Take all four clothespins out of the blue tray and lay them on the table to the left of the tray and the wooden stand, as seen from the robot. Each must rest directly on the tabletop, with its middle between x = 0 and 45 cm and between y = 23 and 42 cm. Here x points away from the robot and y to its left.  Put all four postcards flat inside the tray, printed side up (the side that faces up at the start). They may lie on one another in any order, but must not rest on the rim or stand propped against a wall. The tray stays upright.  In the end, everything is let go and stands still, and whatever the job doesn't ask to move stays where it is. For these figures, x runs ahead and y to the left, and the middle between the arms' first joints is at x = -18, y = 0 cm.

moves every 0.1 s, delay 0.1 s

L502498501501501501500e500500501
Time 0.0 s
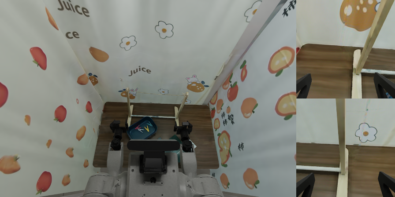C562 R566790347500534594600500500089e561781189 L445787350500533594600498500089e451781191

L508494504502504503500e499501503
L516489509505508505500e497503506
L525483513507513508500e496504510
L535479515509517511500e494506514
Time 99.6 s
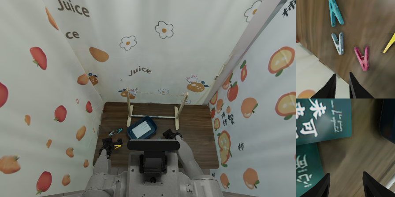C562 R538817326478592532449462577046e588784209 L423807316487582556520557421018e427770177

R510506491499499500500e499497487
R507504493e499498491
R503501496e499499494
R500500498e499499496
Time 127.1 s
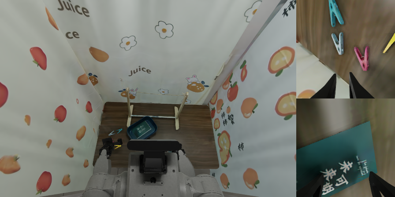C562 R556825300504596528517472594063e578774179 L423807316487582556520557421018e427770177

R527504482500494500500
R536504477500494499500
R527505481499496498500
R522505483500495499500
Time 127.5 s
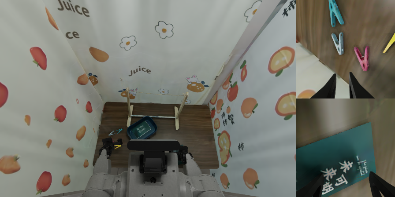C562 R566825295502595531511469594063e586767172 L423807316487582556520557421018e427770177

R526504481500494500500
R536505477500493499500
R526505480499495499500
R522505481499495500500
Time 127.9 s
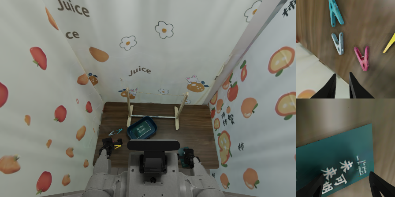C562 R577825290501594534503466594063e593759165 L423807316487582556520557421018e427770177

R526505481500495500500
R536505477500494499500
R525506481498495499500e501484485
R523505481498495500500e494487485
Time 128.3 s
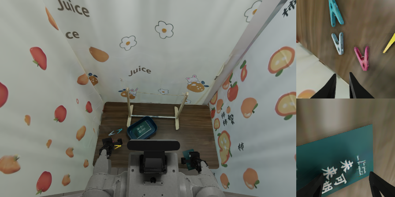C562 R587825284498593536496464593063e598751160 L423807316487582556520557421018e427770177

R525505481500496501500
R535505478501495500500
R524506481499496499500e472498486
R519505484500498500500e460507489
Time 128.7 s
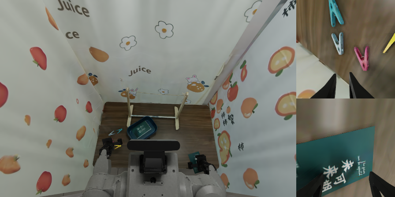C562 R598824279496593538489462592063e596746154 L423807316487582556520557421018e427770177

R517504485501497502500
R516497487
R507488491e471508498
R505487485502499501500e447509494
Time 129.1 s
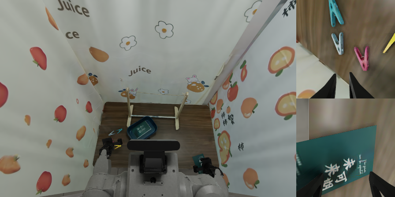C562 R606824274495593538486462591063e583748151 L423807316487582556520557421018e427770177

R508490480507499502500
R513495475507500502500e437504495
R509500479503500502500e453506500
R505501482502500502500e468501499
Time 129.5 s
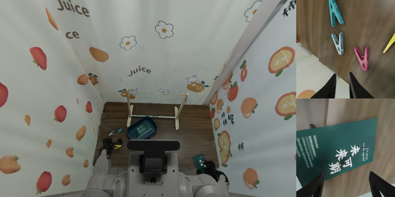C562 R609819268493590543484456589063e567749149 L423807316487582556520557421018e427770177

R504499487504500502500
R507497489503500501500
R507499487501500500500
R504501489501499501500
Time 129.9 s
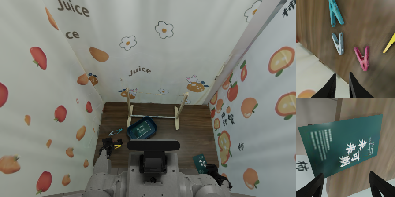C562 R611818264492588547485452586063e559749149 L423807316487582556520557421018e427770177

R502501492
R503500493501500501500
R503499493502500500500
R503500493
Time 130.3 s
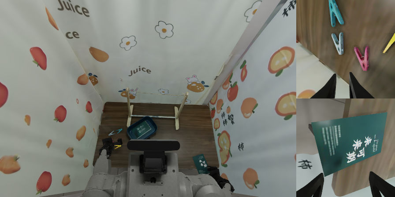C562 R613818260491587549484450585063e555749149 L423807316487582556520557421018e427770177

R501502494
R501501497
hold
hold
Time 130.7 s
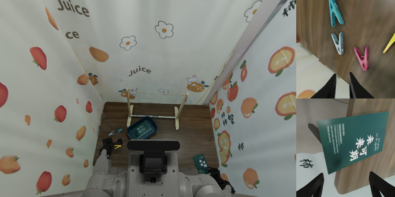C562 R613818259491587549484450585063e553749149 L423807316487582556520557421018e427770177

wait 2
R502508500
R505515501
R507520500e518500499
R506520504e521499499
R509518503
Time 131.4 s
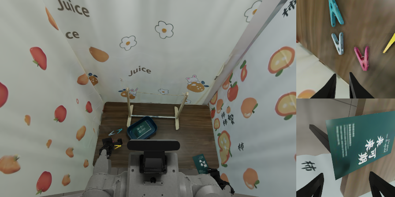C562 R614823258490587549485450585063e554749149 L423807316487582556520557421018e427770177

R511518500
R506514501507500502500
R502508505515500503500e501496497
R500506502517500504500e498495496
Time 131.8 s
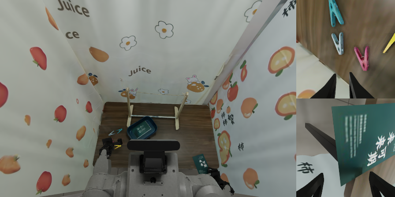C562 R617829260489582556485443581063e559750149 L423807316487582556520557421018e427770177

R500508498516500504500
R500505497516501504500
R499501499516501504500
R499498499516500504500
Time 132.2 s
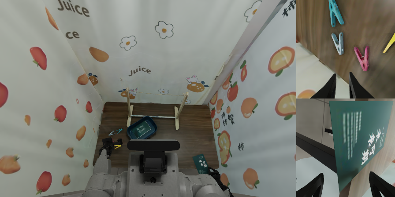C562 R618830261486567573487426566064e558749149 L423807316487582556520557421018e427770177

R499498500516500504500
R499498501515500503500
R500496502514500503500
R501491506508500501500
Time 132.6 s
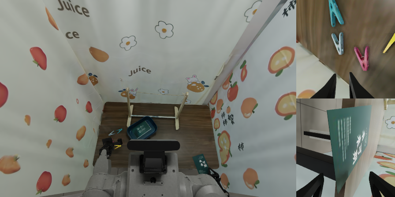C562 R616828261482546587492411546064e558749149 L423807316487582556520557421018e427770177

R501488508
R499480508
R500473505
R499484501
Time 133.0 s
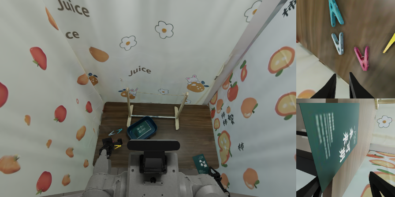C562 R617822263482540590492409540064e558749149 L423807316487582556520557421018e427770177

R498495500
R498501500
hold
hold
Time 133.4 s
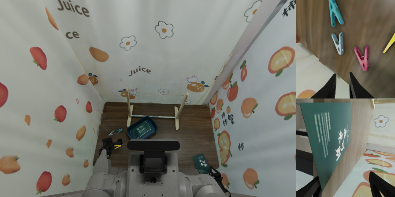C562 R616819263483540590492408539064e555749149 L423807316487582556520557421018e427770177

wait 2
R500500501500500500460
R500500501500500500460
R500500500500500500460
R500500500500500500470
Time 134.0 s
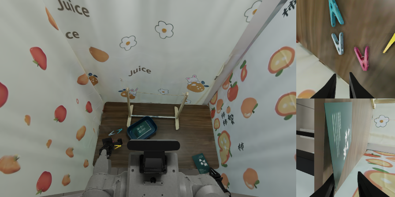C562 R617819263483540590492408539023e555749149 L423807316487582556520557421018e427770177

R500500500500500500486
hold
hold
hold
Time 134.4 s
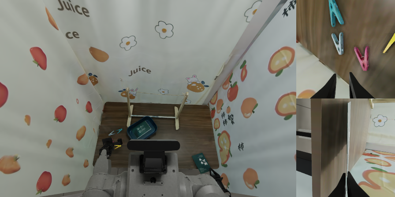C562 R617819264483539591493408538003e555749149 L423807316487582556520557421018e427770177

R498487505498500499499
R497473511497499499499
R489462521494499498499
R481457530492499499499
R475450537491497498499
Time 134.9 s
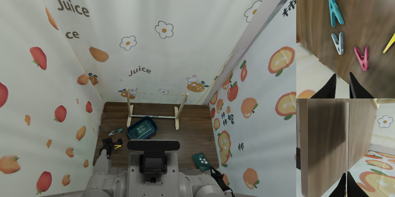C562 R615811267483550585490413549002e553749149 L423807316487582556520557421018e427770177

R474449538490497497499
R474448540490497497499
R474446543490497497499e540508506
R483462530495497498499e532506505
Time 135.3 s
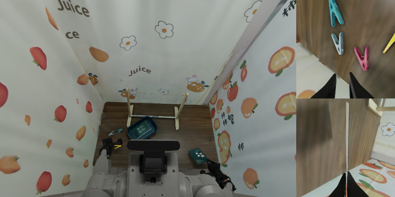C562 R606796279483565574487424564002e555749149 L423807316487582556520557421018e427770177

R492478517
R498495504
hold
hold
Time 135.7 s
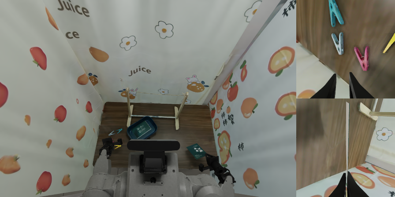C562 R603788285482567572483426565002e563751150 L423807316487582556520557421018e427770177

hold
R500498501
R477494512500492498499
R455490523500484494499
R441484531501479492499
R444479534502478491499
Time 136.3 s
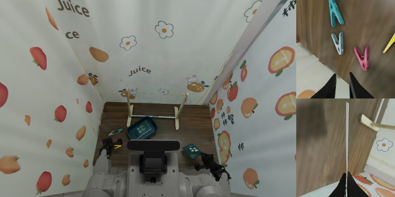C562 R592788289476570568473428564002e566753152 L423807316487582556520557421018e427770177

R446482532501478491499
R445482532501478491499
R445482532502479491499
R445481533502479491499e565525557
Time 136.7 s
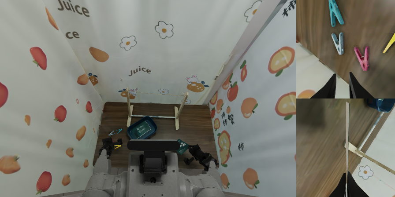C562 R573784299467574559451433556002e577760160 L423807316487582556520557421018e427770177

R447481534502479491499e571524571
R443482534501477490499e572526590
R431481536500472489499e564531611
R425478542501470488499e552534633
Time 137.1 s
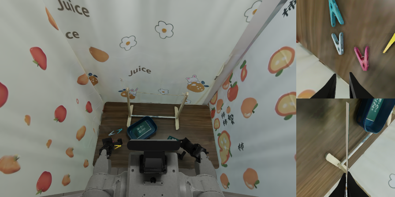C562 R554779308461577551433439541002e595769179 L423807316487582556520557421018e427770177

R419479545500468485499e541534653
R409477548500464484499e532530673
R401478551500460481499e524523690
R391480553500456479499e515516706
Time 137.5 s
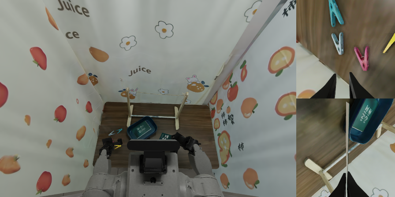C562 R541776315456578544425441530002e601775199 L423807316487582556520557421018e427770177

R382485553500452476499e505508717
R373490554501448474499e495499726
R365496554501444471499e485489733
R357502553502440468499e474479739
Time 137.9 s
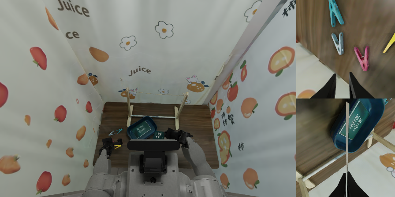C562 R528775321452579537421443520002e602780217 L423807316487582556520557421018e427770177

R353506554503438466499e464469743
R348509554503435465499e454458745
R348510554504435464499e447448744
R348511555505435463499e440438743
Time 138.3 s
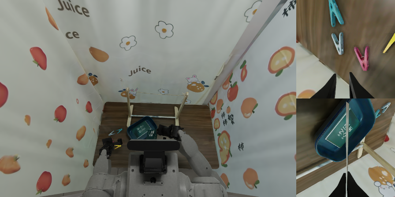C562 R514775326449581528417445507002e601782236 L423807316487582556520557421018e427770177

R362511551505440464499e442438724
R375510547506445466499e444439705
R390510543506450467499e448440687
R404508539507455469499e453441668
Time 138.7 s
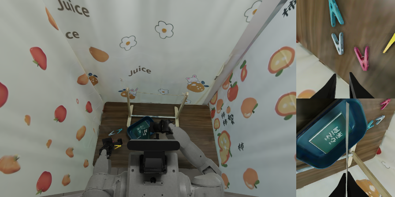C562 R500776330449584519414449492002e598781254 L423807316487582556520557421018e427770177

R418507536507460471499e459443650
R431506533507465474499e464446631
R444505530507470476499e469450612
R456503527507476480499e474455594
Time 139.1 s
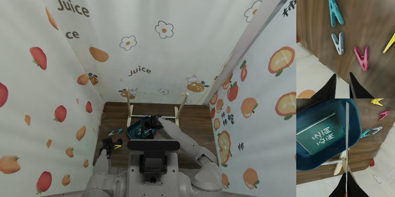C562 R488777333454588511413458476002e593777273 L423807316487582556520557421018e427770177

R466501523506481483499e479462576
R476500520505485487499e484469558
R485498516504490491499e489477541
R492495512503495495499e494485524
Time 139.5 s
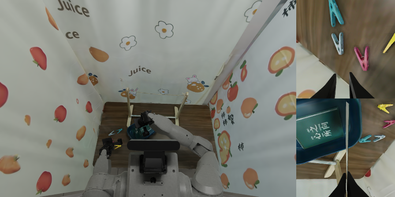C562 R480779337464593507413469462002e589770288 L423807316487582556520557421018e427770177

R498495507
R500498502
hold
hold
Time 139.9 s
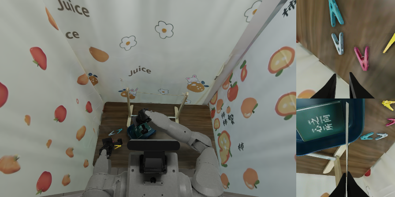C562 R478777340468594508413474458002e587766295 L423807316487582556520557421018e427770177

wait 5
R499511498
R498521496
R497525495e511495501
R498521494e515488510
R502511503
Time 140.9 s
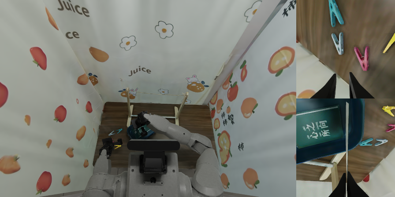C562 R475785336467594505415473456002e588767293 L423807316487582556520557421018e427770177

R504502513503502500499
R499507504e510486513
R498510497e512482516
R501508503
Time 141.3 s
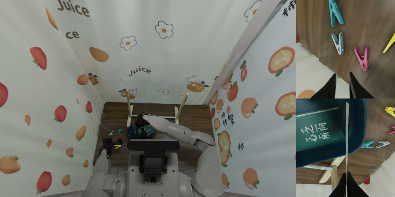C562 R475789335467594506415473456002e591764296 L423807316487582556520557421018e427770177

R503501513502503499499
R499504506e504490510
R498506499e506487511
R499502501
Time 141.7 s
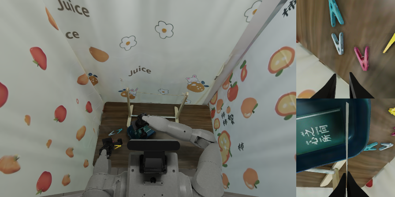C562 R476791337468595507414474457002e593760299 L423807316487582556520557421018e427770177

R503495510
R501497506
R500500502
R500500502
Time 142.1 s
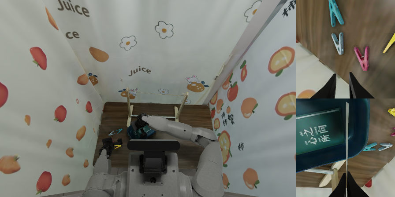C562 R475791337468594507414474456002e594758301 L423807316487582556520557421018e427770177

hold
R504508508499502500540
R508517515497503499540
R511523520496504498537
R513523520496504497517e505489509
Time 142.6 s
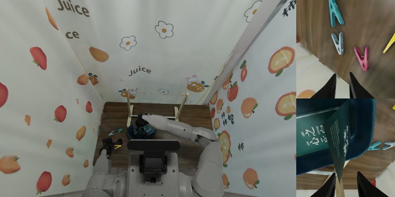C562 R477795341469595506412473460036e595757301 L423807316487582556520557421018e427770177

R512522516496503498505e507487511
R515521515496503497500
R516518519496505498500
R516522512495505498500
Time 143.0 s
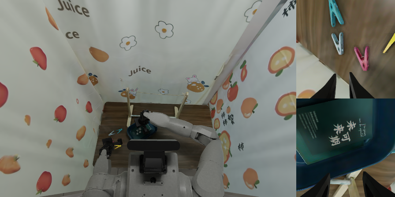C562 R481804347472596501410474466046e596755303 L423807316487582556520557421018e427770177

R514524508495504498500e506493504
R514524506495503499500e506492505
R514521508496503498500
R514515514497504499500
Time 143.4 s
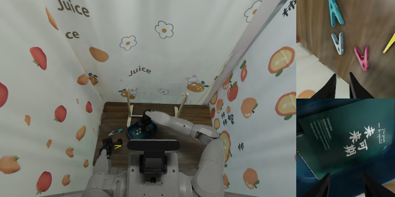C562 R487814348474597495408474472046e598753304 L423807316487582556520557421018e427770177

R514510511498503499500
R514506507e510488506
R514490506e514481510
R513475509
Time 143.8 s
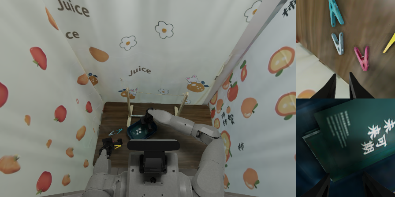C562 R492819351475597493406474476046e600751304 L423807316487582556520557421018e427770177

R509458505
R506454493
R508462471
R513471461
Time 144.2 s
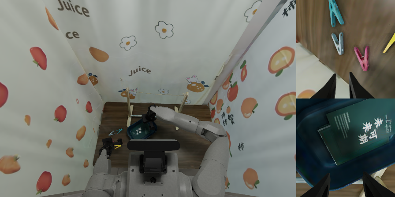C562 R495804351475597495406475476046e606745307 L423807316487582556520557421018e427770177

R511486471e521492493
R507498488e510495497
R503502501
R499497503
